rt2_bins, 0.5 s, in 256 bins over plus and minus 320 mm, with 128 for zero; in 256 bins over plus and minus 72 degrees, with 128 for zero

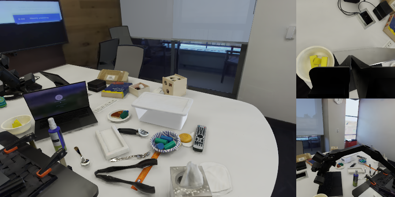R 408 444 229, 52 22 -82, 73 -62 29, 0. Camera -40 -629 620, 77 46 -44, 50 -87 -4

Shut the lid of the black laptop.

0 125 122 124 123 135 129 255
